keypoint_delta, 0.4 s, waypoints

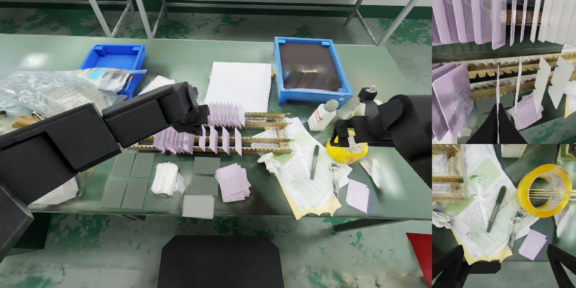R 368 447 261, 0 99 17, 100 0 0, 99. L -49 516 337, 27 96 -1, 96 -27 -2, 1. Base. Camera 618, 0 87 50, 100 0 0

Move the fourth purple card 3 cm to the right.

L498505502494502504502499504 B500500500
